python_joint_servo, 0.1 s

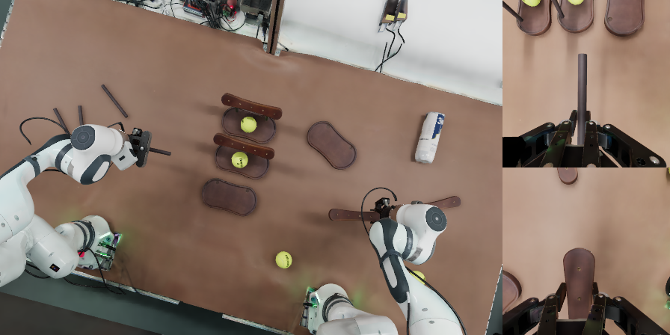R joints 22 -14 -31 -151 -1 133 70, 386 -558 165, -10 12 -99, -97 -24 7, 41. L joints -26 -18 5 -154 -7 144 70, 395 360 205, 8 -14 -99, -100 -6 -8, 14. Camera 367 -64 1436, 6 1 -100, 28 -96 1
right.servo_j([0.380, -0.244, -0.540, -2.631, -0.018, 2.318, 1.227])
right.gripper.move(0.041)
left.servo_j([-0.459, -0.322, 0.082, -2.680, -0.123, 2.506, 1.228])
left.gripper.move(0.014)

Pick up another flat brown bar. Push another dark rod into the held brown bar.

right.servo_j([0.493, -0.070, -0.490, -2.352, 0.129, 2.092, 1.150])
right.gripper.move(0.001)
left.servo_j([-0.504, -0.231, 0.024, -2.476, -0.200, 2.426, 1.073])
left.gripper.move(0.000)
